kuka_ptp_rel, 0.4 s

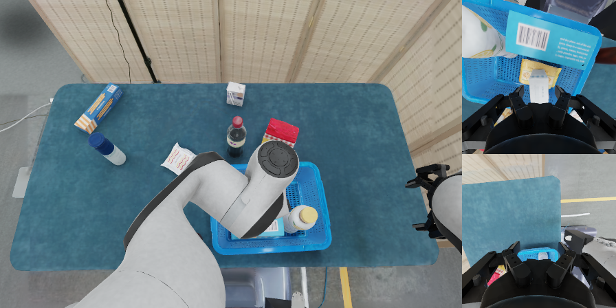R joints -8 -24 -13 -142 -6 119 26, 385 -406 299, 0 0 -100, -100 -3 0, 84. L joints -96 9 58 -137 -9 142 82, 402 -53 152, 3 2 -100, -37 93 0, 70. Camera 245 10 848, 36 2 -93, 11 -99 2

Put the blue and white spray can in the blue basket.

R: GRIP(84.9)
L: PTP_REL {A1 4.22, A2 -14.17, A3 1.59, A4 -1.69, A5 17.23, A6 -5.70, A7 -7.71}
L: GRIP(85.0)
